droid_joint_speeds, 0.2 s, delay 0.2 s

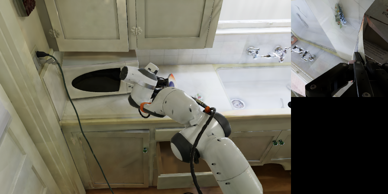R joints 1 55 -11 -54 -46 106 55, 773 -266 201, -3 -80 -60, 71 40 -58, 4. Camera 25 421 1064, 59 -42 -69, -58 -81 0

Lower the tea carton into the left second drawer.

[-0.01, -0.03, 0.01, -0.06, -0.02, 0.03, 0.01, 1.00]
